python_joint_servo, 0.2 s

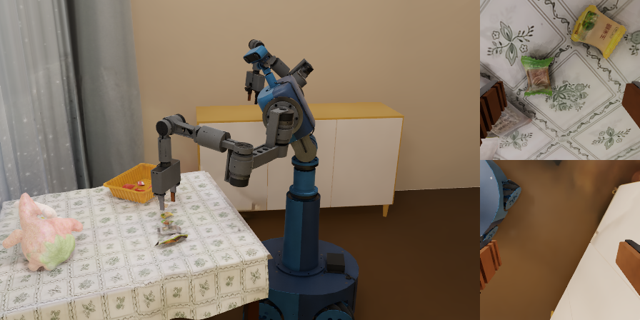R joints 74 -2 -113 107 125 -11, 305 -487 246, 11 1 -99, 60 -80 6, 68. L joints -36 25 -87 -93 95 -7, 505 519 77, 1 -2 -100, -27 -96 2, 68. Base. Head 35 43. Camera 15 2032 818, 13 -93 -34, -99 -14 0
right.servo_j([1.286, -0.039, -1.971, 1.861, 2.190, -0.188])
right.gripper.move(0.068)
left.servo_j([-0.621, 0.443, -1.512, -1.630, 1.665, -0.119])
left.gripper.move(0.068)
base.move(0.000, 0.000, 0.000)
head.move(0.615, 0.743)

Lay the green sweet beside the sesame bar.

left.servo_j([-0.715, 0.555, -1.644, -1.738, 1.683, -0.117])
base.move(0.000, 0.000, 0.002)
head.move(0.616, 0.741)
